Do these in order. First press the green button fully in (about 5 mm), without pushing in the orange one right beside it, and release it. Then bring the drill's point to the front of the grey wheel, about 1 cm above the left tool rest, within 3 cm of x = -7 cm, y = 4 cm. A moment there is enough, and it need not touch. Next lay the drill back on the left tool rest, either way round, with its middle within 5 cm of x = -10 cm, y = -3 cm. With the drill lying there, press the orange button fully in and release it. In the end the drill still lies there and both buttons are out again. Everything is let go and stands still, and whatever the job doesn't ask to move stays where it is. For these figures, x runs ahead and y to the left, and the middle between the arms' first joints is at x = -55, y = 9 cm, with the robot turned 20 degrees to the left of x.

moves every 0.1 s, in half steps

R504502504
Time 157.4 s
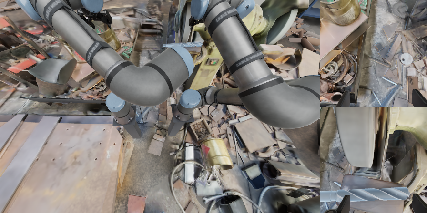C561 R564583433496588547600500508087 L422583424498587549600499506088

R515510516501502501500
R534522534503504506500
R558536555505506509500
R590548572509508510500
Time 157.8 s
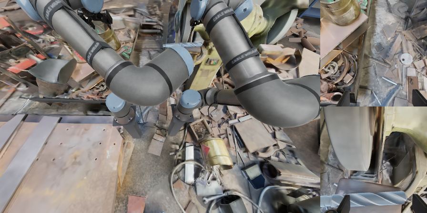C561 R568585436495588548600502506087 L422583424498587549600499506088

R628560581515510511500
R666570581521510511500
R702576570527512508500
R733580550531512504500
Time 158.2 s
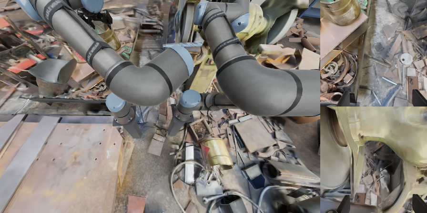C561 R585593446493584554600506502087 L422583424498587549600499506088

R687562530525510501500
R699562508527510497500
R702560484527510494500
R710560463529510490500
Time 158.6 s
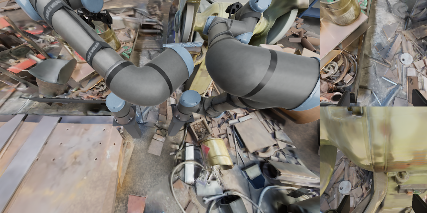C561 R610601449496577564600506499087 L422583424498587549600499506088

R703556447527510489500
R677548442525510488500
R634536448519508488500
R587524462512506492500
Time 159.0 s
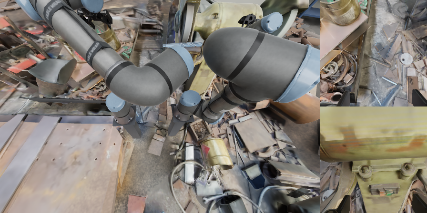C561 R632607443502570572600502495087 L422583424498587549600499506088

R551514475507504496500
R526508487
R513504494
R506502497
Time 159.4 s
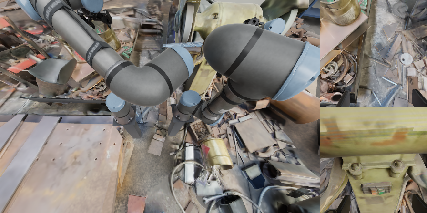C561 R636608440504568573600501494087 L422583424498587549600499506088

hold
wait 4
R501506504
R508526517501498499500
R517558533
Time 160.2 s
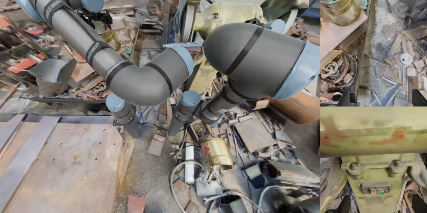C561 R637609441504568573600501494087 L422583424498587549600499506088

R525594551
R531632564503496500500
R531664569504494499500
R527690568506494500500
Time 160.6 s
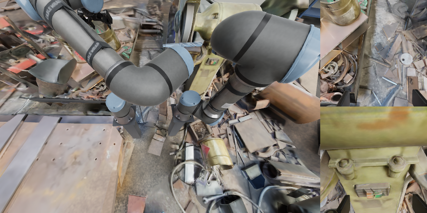C561 R640623448503567574600500495087 L422583424498587549600499506088

R518704559506494500500
R509708546506494500500
R501700531504494499500
R493682520504496499500
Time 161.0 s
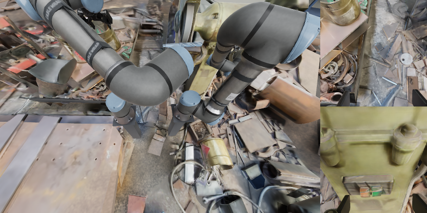C561 R642648454502565576600500498087 L422583424498587549600499506088

R488652508
R489614502
R490574501
R494542500
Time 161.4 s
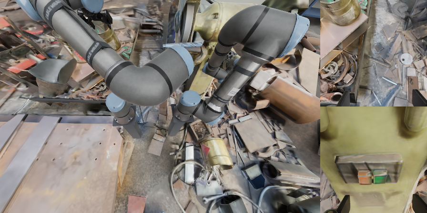C561 R641663455501564576600500499087 L422583424498587549600499506088

R497522500
R497510500
R499504501
R499502501
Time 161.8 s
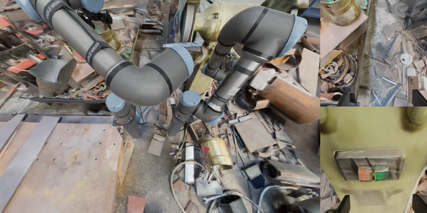C561 R641665455501564576600500499087 L422583424498587549600499506088

hold
hold
hold
R501498504500498500460 L500500500500500500461
R501498510500496500460 L500500500500500500461
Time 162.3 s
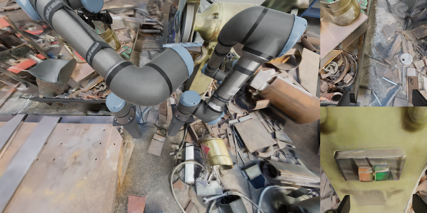C561 R641665455501564576600500499087 L422583424498587549600499506088

R501498510500496500460 L500500500500500500461
R502498514
R502498514500498500460 L500500500500500500469
R501496516500498500460 L500500500500500500486
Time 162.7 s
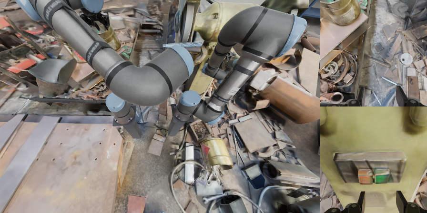C561 R641665456500565576600500500048 L422583424498587549600499506048

R501496513500500500460
R501496513500500500460
R501498513500500500460
R501498513500500500467
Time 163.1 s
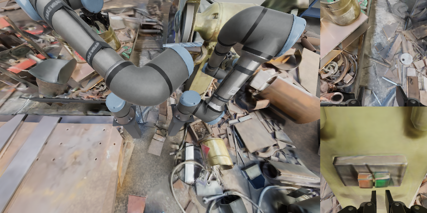C561 R641664458500565576600500500012 L422583424498587549600499506049

R501498513500500500483
R501498510500500500492
R501498510500500500494
R502498509
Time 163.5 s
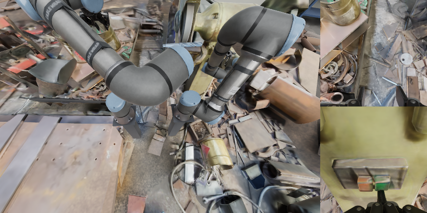C561 R641664459500565576600500500000 L422583424498587549600499506049

R502500509
R502500509
R501500510
R500500508
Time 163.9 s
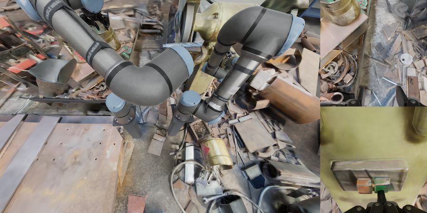C561 R641664460500565576600500500000 L422583424498587549600499506049

R500498508
R500498508
R501498507
R501500507
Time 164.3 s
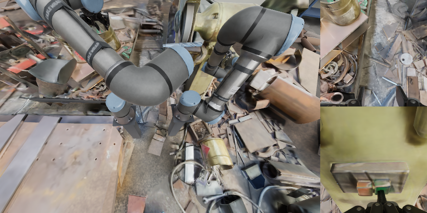C561 R641664461500565576600500500000 L422583424498587549600499506049

R501500507
R501500507
R501498507
R500498506
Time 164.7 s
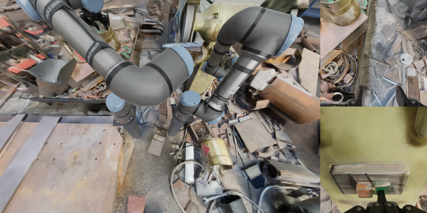C561 R641664462500565576600500500000 L422583424498587549600499506049

R501498504
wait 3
R500492492
R501484483
R491478478
R483472478
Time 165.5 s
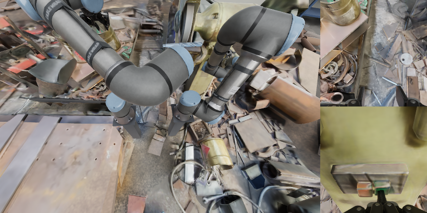C561 R641663461500565576600500500000 L422583424498587549600499506049

R477472481
R470472484
R465472486
R467474487
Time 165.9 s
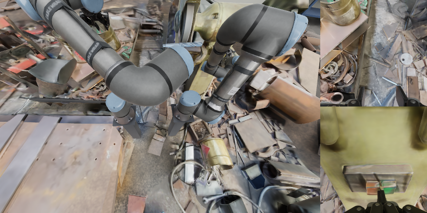C561 R637660459500565576600500500000 L422583424498587549600499506049

R475480490
R483486494
R490490495
R494494497
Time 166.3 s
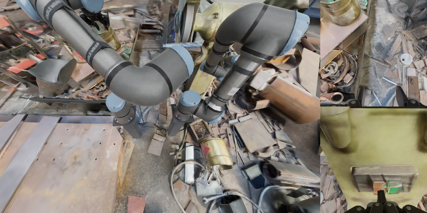C561 R635658458500565576600500500000 L422583424498587549600499506049

R499496499
hold
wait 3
L506500503500502500500
L519500515500510500500
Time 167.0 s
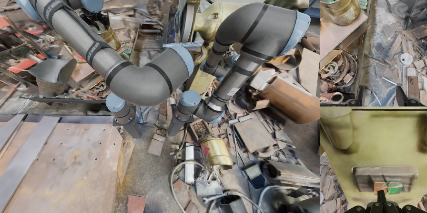C561 R635658458500564576600500500000 L423583424498587549600499506048

L544500530499524501500
L574500552499538501500
L610500570496554501500
L648502585496568501500
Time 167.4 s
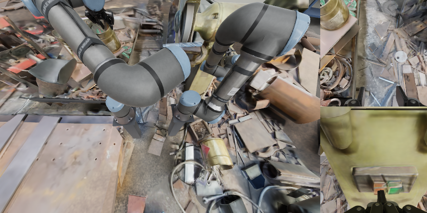C561 R635658458500565576600500500000 L430583429504588548600499492048

L687506592494582503500
L725512593494592503500
L761520584496602504500
L710518561497580503500
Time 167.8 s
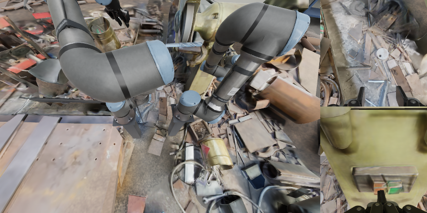C561 R635658458500565576600500500000 L455584441520589541590500457048

L734524546497584503500
L758528530497586503500
L710524520497568503500
L741530503498576504500
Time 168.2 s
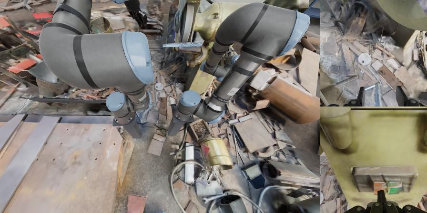C561 R635658458500564576600500500000 L483587445531590531571500429048

L760536482498580504500
L709530480498564504500
L730536461498570504500
L733540444498570504500
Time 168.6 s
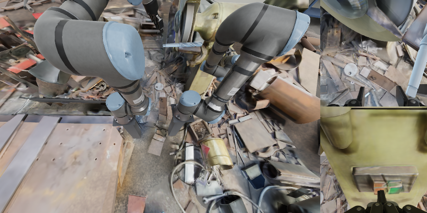C561 R635658458500565576600500500000 L510591443537591520547500412048

L741544429498572504500
L688536439500556503500
L671536436500550503500
L642530439500542503500
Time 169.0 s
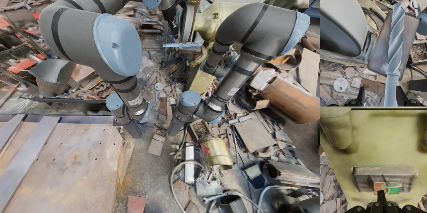C561 R635658458500565576600500500000 L535596435540591510523500403048

L613524449499532501500
L577518463500522500500
L546510477500514500500
L525506488500508500500
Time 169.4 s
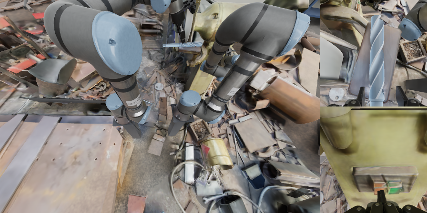C561 R635658458500564576600500500000 L546598430540591505513500401048

L513502494
L509500498
L504500499
hold
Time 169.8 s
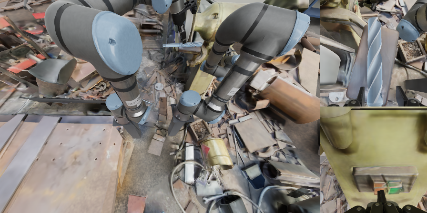C561 R635658458500564576600500500000 L547598430540591505511500401048

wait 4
L506508503504500496500
L512516508509500492500
L519526509512502489493
L524530511510502488493
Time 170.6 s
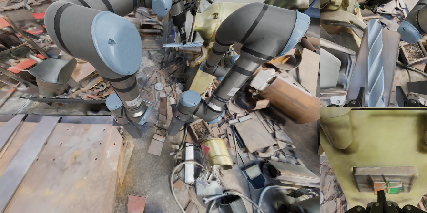C561 R635658458500564576600500500000 L548600431543590507511502401048

L522528510509502489493
L521530508506500492490
L521530508504500496500
L515526505
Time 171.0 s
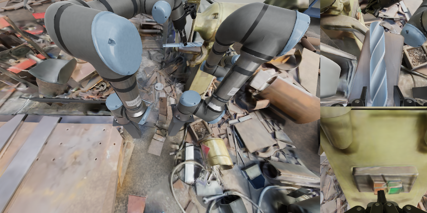C561 R635658458500565576600500500000 L551603432546588509510505401041

L514524506
L511522506
L507520505
L506516503
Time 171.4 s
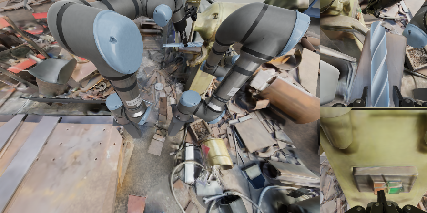C561 R635658458500565576600500500000 L553606432546588509510505401039

L504512502500500500461
L501508501500500500461
L501506501500500500461
hold
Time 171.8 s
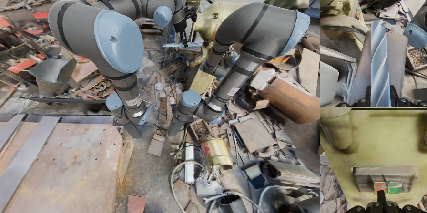C561 R635658458500565576600500500000 L553606433546588510510505401029

L500502500500500500470
L500502500500500500472
L500502500500500500472
L500502500500500500472
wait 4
L500492500
L500482500
L500470500
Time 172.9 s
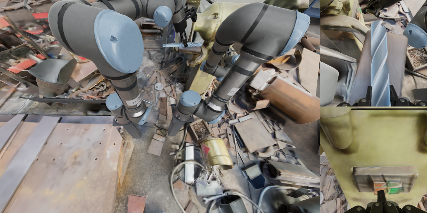C561 R635658458500565576600500500000 L553606433546588509510505401028

L500460500
L500464500
L500460500
L500456500
